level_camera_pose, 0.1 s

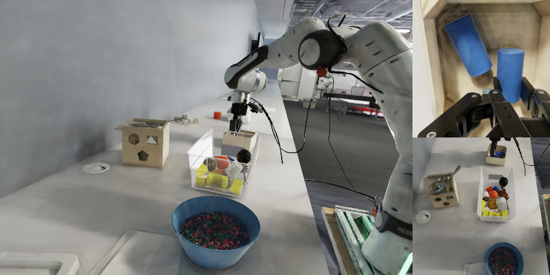R 158 326 1103, -10 98 -16, -41 -19 -89, 27. Camera 359, 2 29 96, 100 -8 0
R539581526490598484459481411027

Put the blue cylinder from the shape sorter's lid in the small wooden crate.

R539582526487598484461480410004
